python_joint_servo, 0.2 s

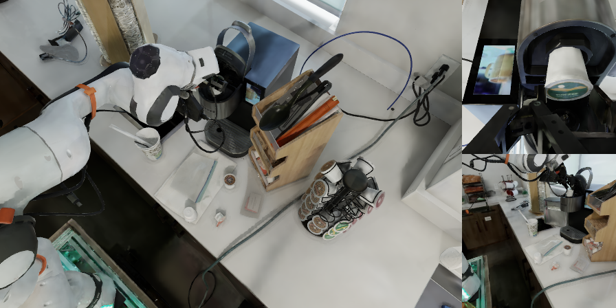R joints -19 -1 24 -115 1 155 -2, 702 59 344, 65 6 -76, -10 100 0, 50. Camera 263 -377 1056, 35 30 -89, 65 -76 0
arm.servo_j([-0.327, -0.019, 0.413, -2.005, 0.011, 2.704, -0.035])
arm.gripper.move(0.050)

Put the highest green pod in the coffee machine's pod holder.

arm.servo_j([-0.325, 0.022, 0.419, -2.025, -0.007, 2.759, -0.016])
arm.gripper.move(0.010)
